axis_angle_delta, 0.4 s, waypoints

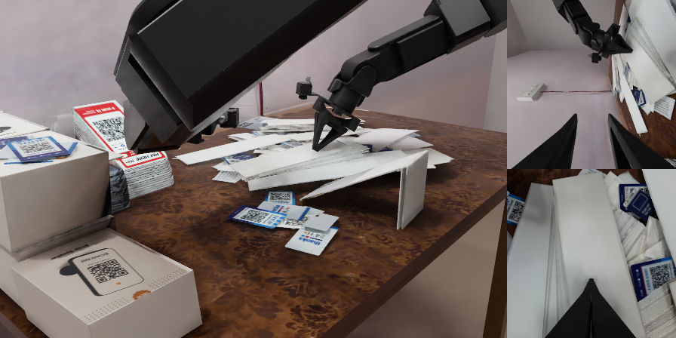R 457 -71 52, 26 43 -87, 87 -49 1, 0. L 470 189 185, 23 -97 0, 1 0 -100, 39. Camera -189 734 358, 68 -65 -33, -69 -72 -1

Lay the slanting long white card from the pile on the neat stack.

right position: -0.2 0.2 2.2; rotation: 0.41 0.89 -0.22 0.8
left position: 0.0 0.1 0.0; rotation: -0.37 -0.11 0.92 0.2; gripper: 4.0
